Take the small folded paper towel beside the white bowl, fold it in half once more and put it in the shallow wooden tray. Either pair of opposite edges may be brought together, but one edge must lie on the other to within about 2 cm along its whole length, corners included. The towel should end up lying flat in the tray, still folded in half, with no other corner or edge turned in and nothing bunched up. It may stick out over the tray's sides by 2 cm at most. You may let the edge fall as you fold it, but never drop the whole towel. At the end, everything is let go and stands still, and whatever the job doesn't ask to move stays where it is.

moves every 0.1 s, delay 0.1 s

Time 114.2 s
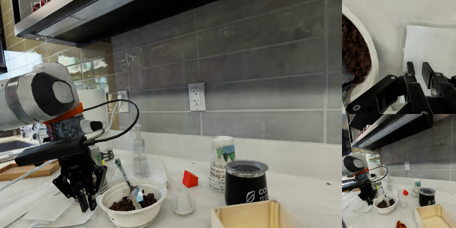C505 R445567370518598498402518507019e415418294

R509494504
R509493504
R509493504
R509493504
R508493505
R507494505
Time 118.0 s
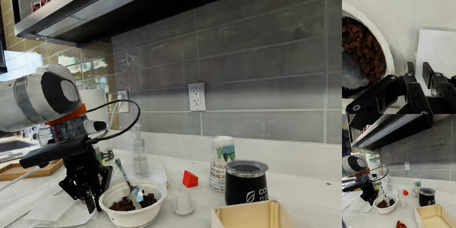C505 R450567369523597496403524510018e416419295

R497506504502501501485
R498504502501501501492
R498502501500500501492
R498502501500500501492
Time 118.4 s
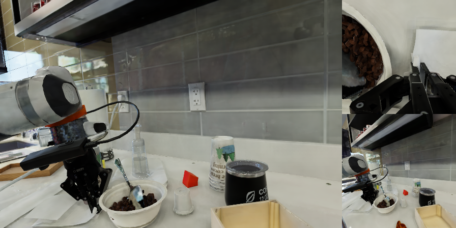C505 R449568370523597497403523511009e416419296

R498502501
R498502501
R498502501
R498502501
R498502501
R498502501
R498502501
R498502501
R498502501
R498502501
R498502501
R498502501
R498502501
R498502501
R498502501
R498502501
R498502501
R497494501
R495486501
R493478501
R491470501
R490465499
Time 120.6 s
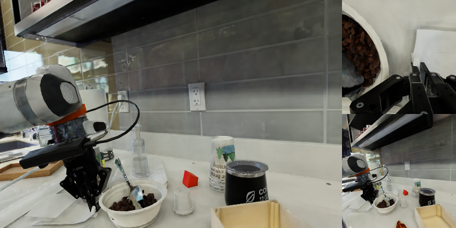C505 R448567371521598498403521513009e415419295

R489461497499499500492
R486462497
R483464497
R479468497
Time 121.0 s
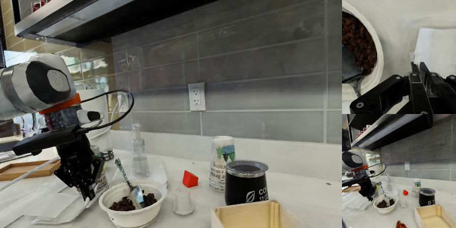C505 R444560372521598498403521513009e410418288

R476471497499498502492
R474475497499498503492
R472478497499499503492
R471482497499499503492
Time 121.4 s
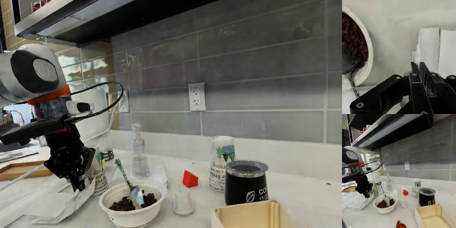C505 R438555373521598498403521513009e407419282

R469485498499499503492
R468489498
R467493498
R468497498
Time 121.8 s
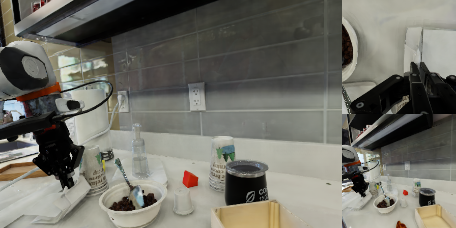C505 R430553374519598499403519512009e406419280

R469501498499501502492
R476500497498501503492
R479503498498501503492
R482505499499501503492
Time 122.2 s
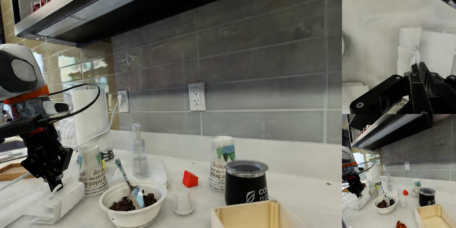C505 R423555373520598499403520511009e405419280

R482506501499501503492
R483505501
R485504501
R486504501
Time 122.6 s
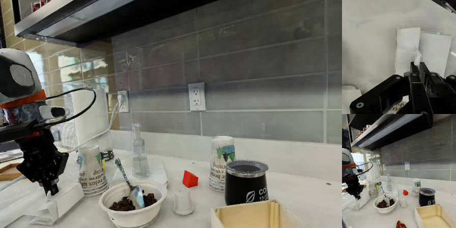C505 R420557373519598499402519511009e406419282

R487505501
R488506500
R489506500
R492504499
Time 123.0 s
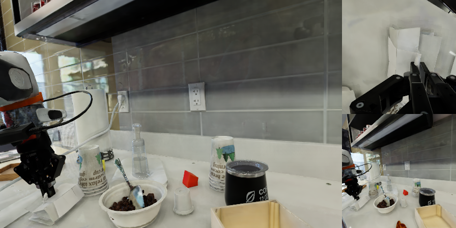C505 R418559374518598499402518512009e406419284

R495502499
R497500499
R498498499
R499497500
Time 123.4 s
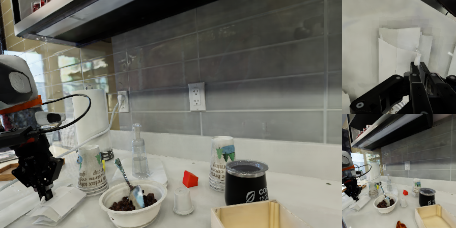C505 R416560374517599498402517512009e407419286

R499496500
R499496500
R499497500
R499497499
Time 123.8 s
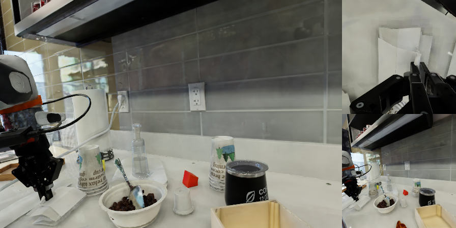C505 R416560374517599498402517512009e407419286

R500497499
R500498498
R500498498
R500498498
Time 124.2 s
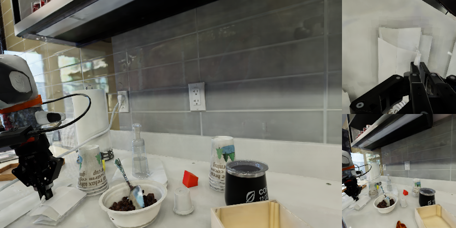C505 R416560374517599498402517512009e407419286

R500498499
hold
hold
hold
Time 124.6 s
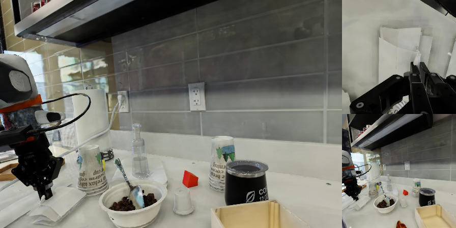C505 R416560374517598498402517512009e407419286

hold
hold
hold
hold
R500501499500500500538
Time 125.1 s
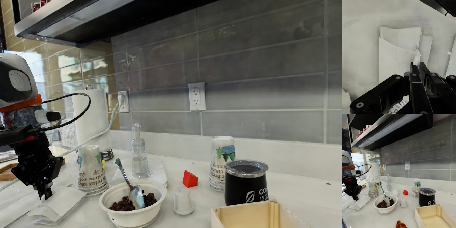C505 R416559374517599498402517512009e407419286

R500501499500500500538
R500501499500500500536
R500501499500500500526
R500501499500500500517
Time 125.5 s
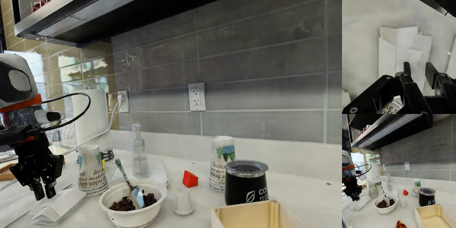C505 R416559374517599498402517512034e407419286

R500501499500500500508
hold
hold
hold
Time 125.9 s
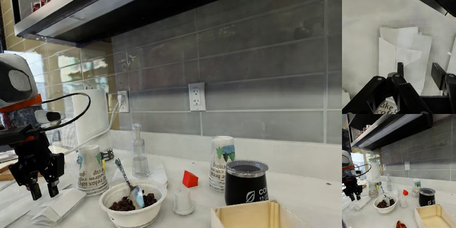C505 R416559374517599498402517512046e407419286

hold
hold
hold
hold
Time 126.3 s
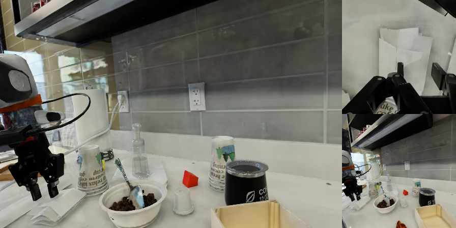C505 R416560374517599498402517512046e407419286

R497503503
R493506506
R493510506
R494514507
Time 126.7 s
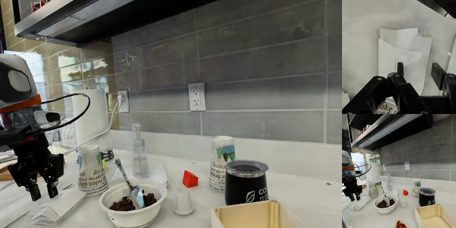C505 R416560374517598497402517512046e407419286

R497513508
R500511508
R501509508
R502506509
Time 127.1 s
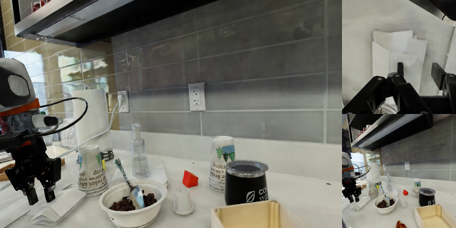C505 R414562373516599497402517512046e407419288

R502505509501499499460
R502504509501499499460
R501504509501499499460
R500504507501500499467
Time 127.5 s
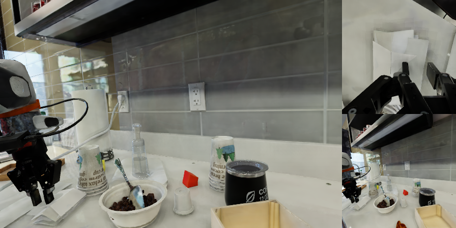C505 R415563374517598497402517512028e408419289

R499503506500500500477
R499503503500500500487
R501503501500500501491
R501501500500500501491
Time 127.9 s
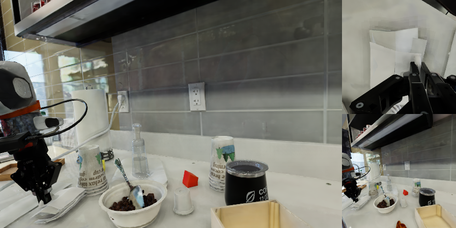C505 R414563375518598498402518512009e408419291

R501501500500500500491
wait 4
R501492499
R501484499
R501474499
R500464498
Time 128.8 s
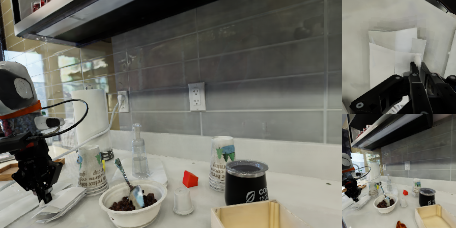C505 R415563376517598498402517512009e408419291

R498467496
R496473495
R495481493
R495487492
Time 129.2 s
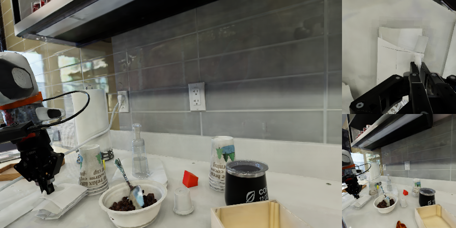C505 R415557377518598498402518513009e407419286

R497490494
R499493496
R500497497
R501500498
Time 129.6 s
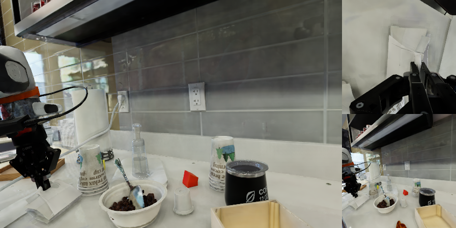C505 R414554376518598498402518512009e405419282

R501502498
R501503498
R500503499
hold
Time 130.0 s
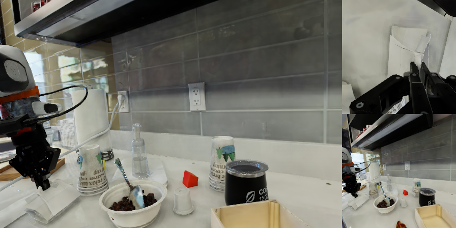C505 R415554375518598497402518512009e405419282

hold
R499501502
R499501502
R499501502
R499501502
R499483502
R499466502
R496445505501507501491
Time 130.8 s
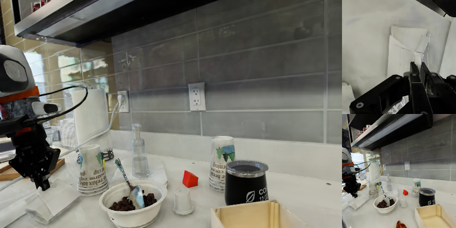C505 R414554375517598497402517512009e405419280

R492430508502515501491
R480431520502521502491
R469439529502525502491
R464459533501525502491
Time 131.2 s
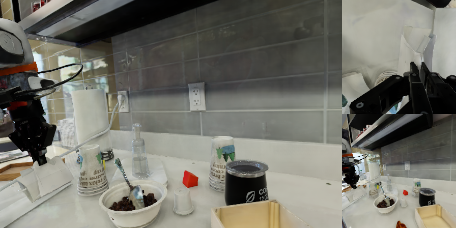C505 R411536379515599499404515525009e402420272

R462475535500523502491
R464487535498522502491
R465494537498522503491
R466497539497521503491
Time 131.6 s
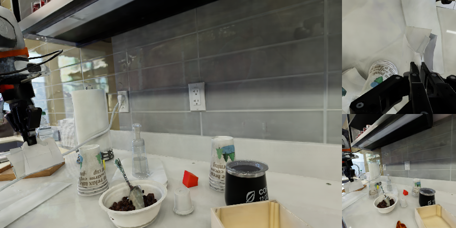C505 R400527388513599500412511546009e402420276

R467497540497521503491
R468498541498521502491
R470498542498521501491
R470499542498520500491
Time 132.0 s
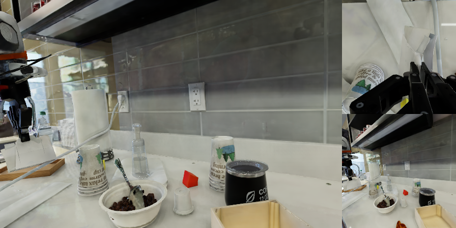C505 R389526398508600499422507562009e405419288

R470499542498520501491
R469500543498520501491
R469500543498521501491
R469502543498521501491
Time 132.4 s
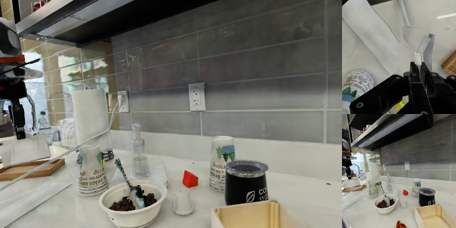C505 R378526409507600499435505575009e410420301

R468505543499521502491
R467507543499521502491
R468510542499521501491
R469513542499521501491
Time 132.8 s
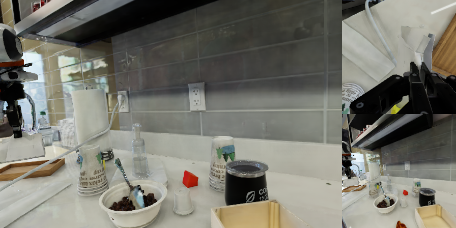C505 R368527419503600500450502587009e415424316

R471515543499521501491
R473519543499521500491
R476522541499520500491
R479522538499518500491
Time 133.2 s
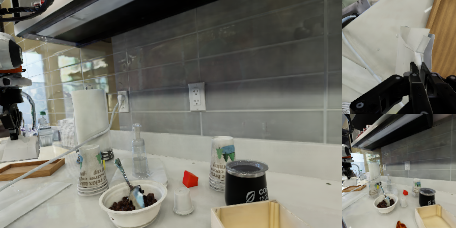C505 R357530429500600500467500594009e416431328

R484520532499516499491
R489517529499513498491
R493514525499510498491
R496511522499508497491
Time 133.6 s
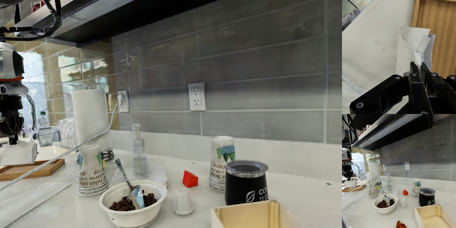C505 R350535436498600500479499598009e414437337

R498510519499507497491
R500509517500506497491
R501509516500506497491
R502509515500506497491
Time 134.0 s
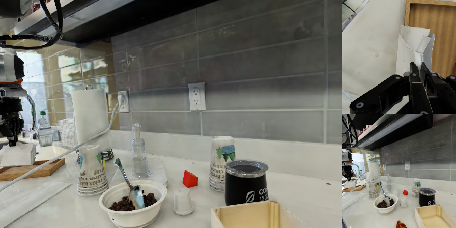C505 R347537439497600500482500598009e412441341

R502509515500506497491
R503508514500505497491
R505507512500505496491
R507506510500504496491
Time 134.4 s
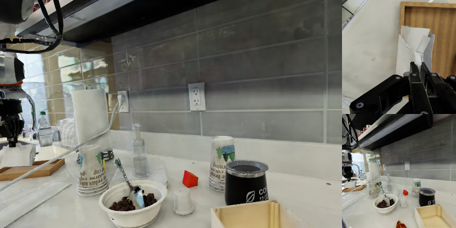C505 R345539441497600500485499599009e411442343

R508505509499504496491
R509504508499503496491
R509504508499503496491
R506504507500503497491
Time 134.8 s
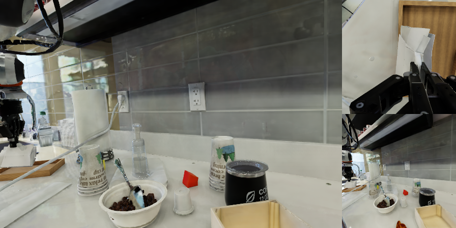C505 R346539442498600500486500599009e411444344

R503504505
R501502502
hold
hold
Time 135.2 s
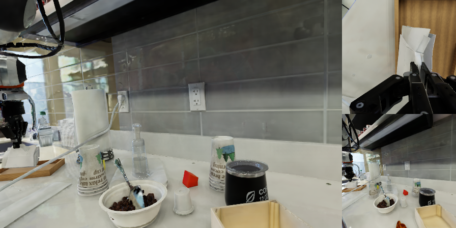C505 R347540444500600500488500599009e410445345

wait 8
R501509503
R500518507
R498526520
R494531532500499501491
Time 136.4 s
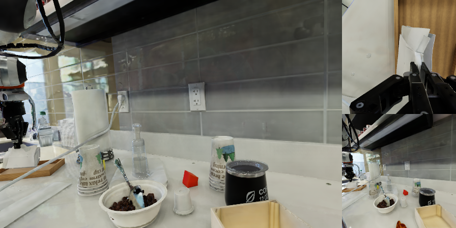C505 R348542444501600500488500599009e410446346

R491533540
R489533541
R490529537
R492526530
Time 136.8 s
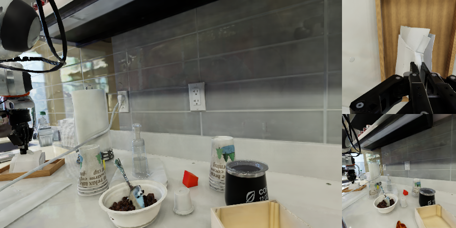C505 R347550452502600500489500599009e407454352

R493523524
R495520519
R496517516
R497514513
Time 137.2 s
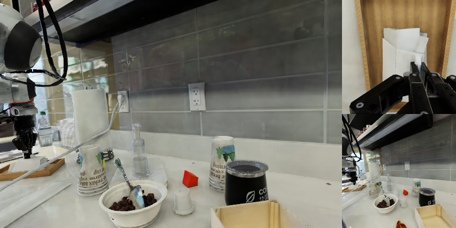C505 R346556458501600500489500599009e405462356

R497512511
R498512510
R498513509
R498514509
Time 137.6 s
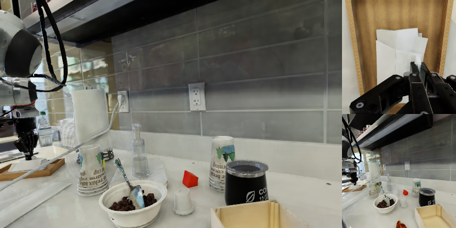C505 R345558460501600500489500599009e404465358

R499513507
R499511506
R499508505
R500507504
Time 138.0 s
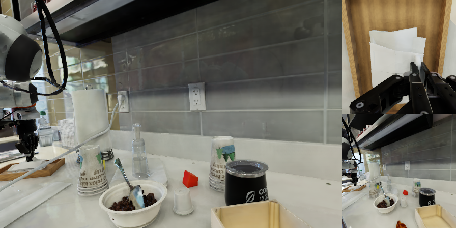C505 R345560461500600500489500599009e403468358

R500506503
R500506503
R500505503
R499504502
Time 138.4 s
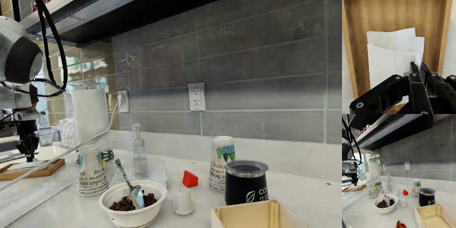C505 R345560461500600500488500599009e403469359

R499502502
hold
hold
R500500500500500500520
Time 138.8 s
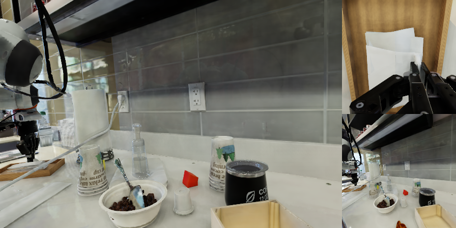C505 R345561462500600500488500599009e402470359

R500500499500500500520
R500500499500500500519
R500501499500500500509
hold
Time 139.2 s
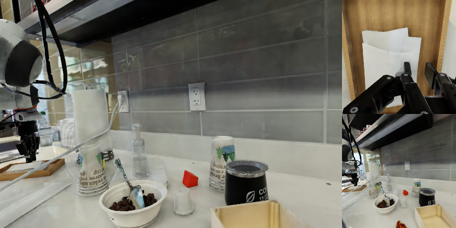C505 R345561462500600500487500599028e402470359

hold
hold
hold
hold
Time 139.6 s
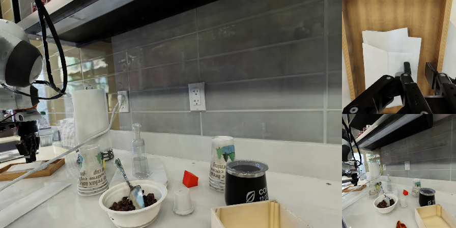C505 R345561462500600500487500599028e402470359

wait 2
R500490499
R500480499
R500464499500500500519
R501450499500500500519
R500438497499500500540
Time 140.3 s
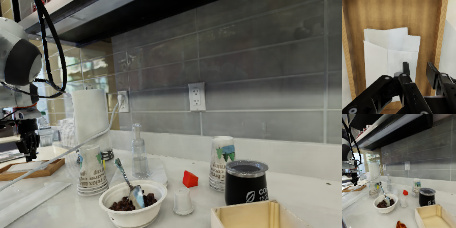C505 R345558463501600501487499599036e402469359

R499433495499500501531
R497437494498500502539
R496443494498500502530
R496462494497500503521
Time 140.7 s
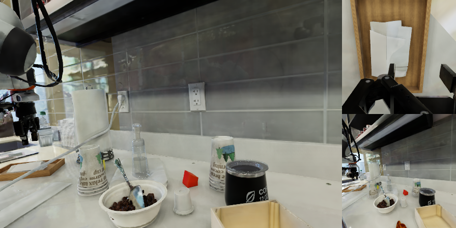C505 R346540463502600502488498599073e401464356

R496479495497500503511
R496491495497500503500
R497496496498500503500
R497497496498500503500
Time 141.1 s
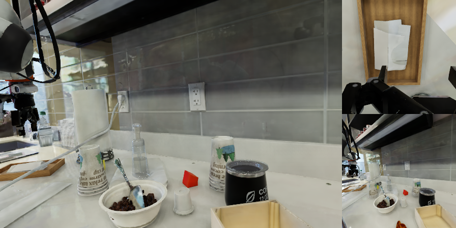C505 R346533463502600502488499599089e400463355

R497497496498500503500
R498497497
R500497498
R501497499
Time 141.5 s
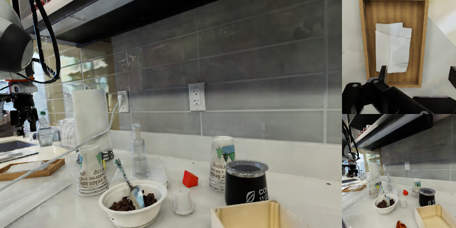C505 R345533462500600500487500599089e400463355

R501498499
R500498499
R499499498
R499499499
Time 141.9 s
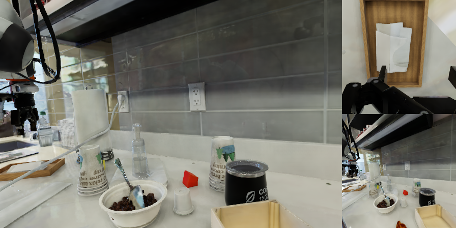C505 R345533462500600500488500599089e400463355

hold
hold
hold
hold
